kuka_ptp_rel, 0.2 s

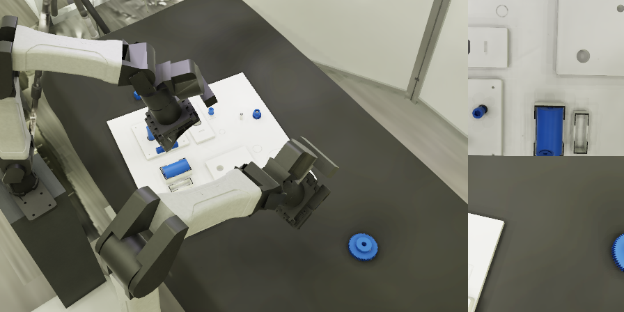R joints 4 95 65 -22 1 2, 401 -225 92, 62 1 -78, 2 -100 0, 50. L joints -33 99 82 -58 -5 -21, 281 66 116, 26 -6 -96, -20 -98 1, 12. Camera -62 -598 1098, 37 45 -81, 78 -63 0

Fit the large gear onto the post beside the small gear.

R: PTP_REL {A1 -4.13, A2 0.36, A3 -0.25, A4 1.89, A5 -0.36, A6 -0.45}
R: GRIP(50.2)
L: PTP_REL {A1 -4.40, A2 -0.32, A3 -0.67, A4 -0.57, A5 -0.16, A6 -3.28}
L: GRIP(0.0)
